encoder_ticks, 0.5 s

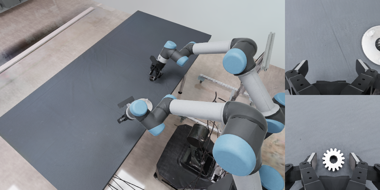R joints -189 -39 71 -133 -66 -64, 831 -141 40, 24 37 -90, 84 -54 0, 58. L joints -184 -58 93 -151 -97 15, 747 301 132, 42 -15 -90, -35 -94 0, 85. Camera 368 709 1081, 33 -50 -80, -84 -55 0
-98,1599,2855,536,1296,1324,58,-44,1391,3111,328,943,2216,85

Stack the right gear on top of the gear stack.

-97,1609,2851,529,1295,1325,18,-44,1391,3111,328,943,2216,85
